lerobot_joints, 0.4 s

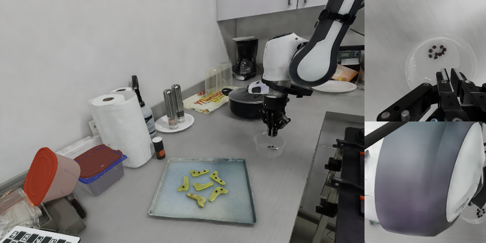R joints -39 14 25 -152 -23 163 -49, 403 -63 84, -2 0 -100, -85 53 2, 12. Camera 251 594 488, 60 -66 -45, -77 -62 -13
{"j1.pos": -39.0, "j2.pos": 14.3, "j3.pos": 25.1, "j4.pos": -152.1, "j5.pos": -23.5, "j6.pos": 163.3, "j7.pos": -49.5, "grip.pos": 13}

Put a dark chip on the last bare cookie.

{"j1.pos": -37.0, "j2.pos": 17.8, "j3.pos": 22.1, "j4.pos": -149.9, "j5.pos": -26.6, "j6.pos": 165.2, "j7.pos": -48.6, "grip.pos": 13}
